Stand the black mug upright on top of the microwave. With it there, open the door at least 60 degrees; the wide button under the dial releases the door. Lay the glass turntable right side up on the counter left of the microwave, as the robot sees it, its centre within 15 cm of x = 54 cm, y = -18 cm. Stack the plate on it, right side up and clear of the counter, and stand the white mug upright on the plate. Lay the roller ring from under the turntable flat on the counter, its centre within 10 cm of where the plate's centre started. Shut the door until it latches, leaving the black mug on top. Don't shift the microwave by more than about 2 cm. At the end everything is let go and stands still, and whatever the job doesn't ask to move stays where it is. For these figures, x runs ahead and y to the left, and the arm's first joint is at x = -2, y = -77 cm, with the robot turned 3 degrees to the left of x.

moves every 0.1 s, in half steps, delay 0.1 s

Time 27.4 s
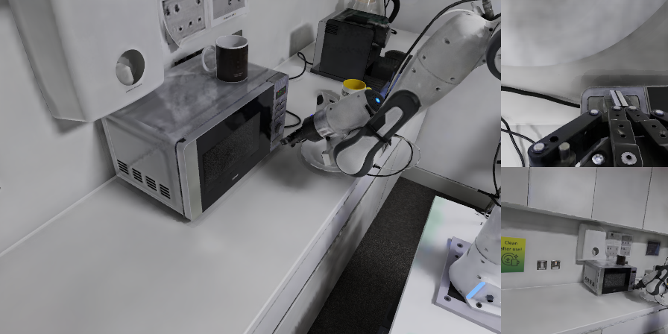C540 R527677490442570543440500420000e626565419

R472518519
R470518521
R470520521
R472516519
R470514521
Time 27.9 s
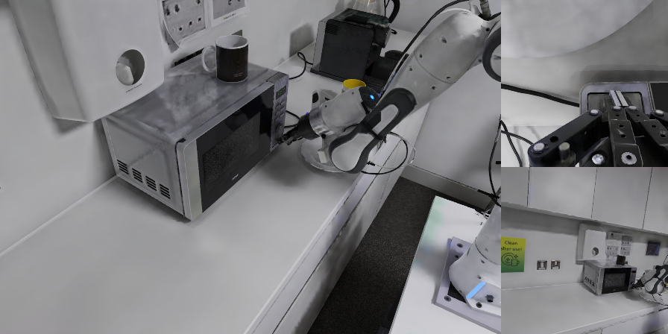C540 R525678492443570542440499420000e625566420

R468514523
R468514523
R465514525
R463514526
R463512526
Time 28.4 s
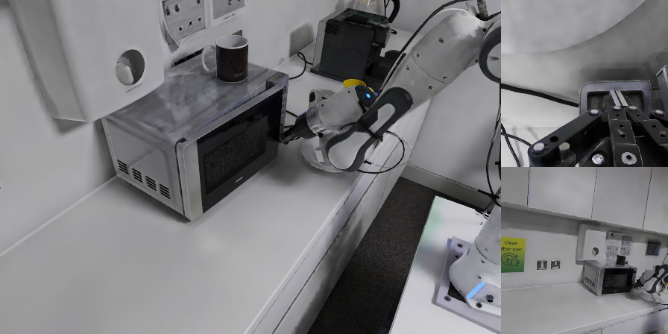C540 R523678493443571541440499420000e624566421

R465508525
R500500500500500500500
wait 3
R515498491495500493500
R530496481489500485500
R552486467484500476500
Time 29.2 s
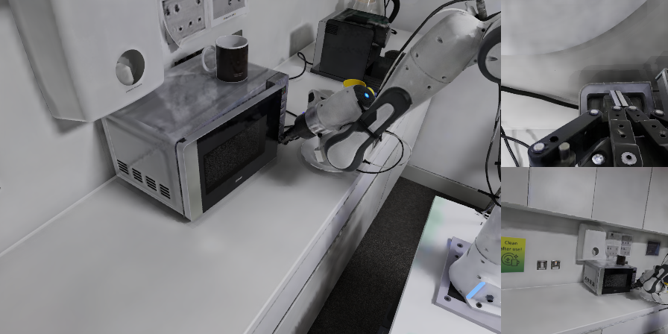C540 R524679492445573540440499420000e626565419

R568474459479500470500
R564446462481500472500
R560428466484500476500
R547416475488500483500
R536412479491500487500
